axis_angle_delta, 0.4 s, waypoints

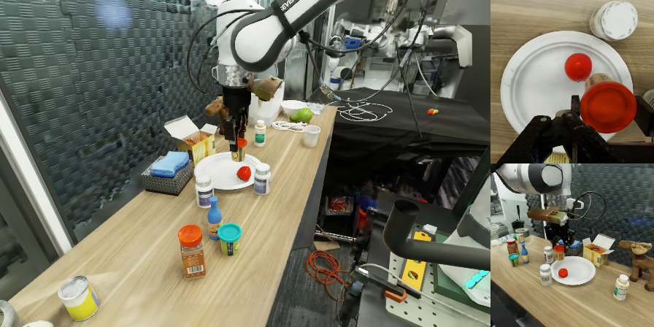R 597 27 132, -1 2 -100, -22 97 2, 51. Camera 246 588 470, 43 -74 -52, -86 -50 0

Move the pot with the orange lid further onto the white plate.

position: 2.4 1.7 -1.2; rotation: -0.87 -0.48 -0.14 1.6; gripper: 1.1
